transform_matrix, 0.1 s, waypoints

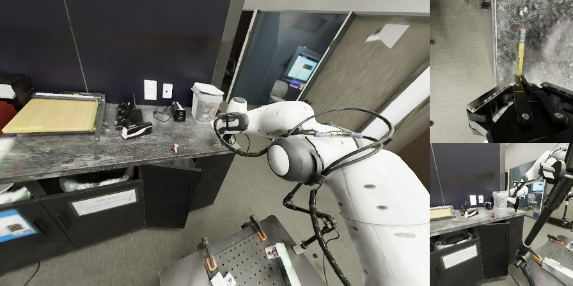R 810 -141 30, 21 -16 -96, 98 5 20, 7. Camera 183 355 565, 68 -47 -57, -39 -88 25
matrix: -0.020 0.978 0.208 0.810 0.985 0.055 -0.163 -0.141 -0.171 0.202 -0.964 0.030; gripper: 0.007

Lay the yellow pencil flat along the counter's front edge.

matrix: -0.018 0.978 0.207 0.812 0.985 0.052 -0.164 -0.141 -0.171 0.201 -0.965 0.028; gripper: 0.000
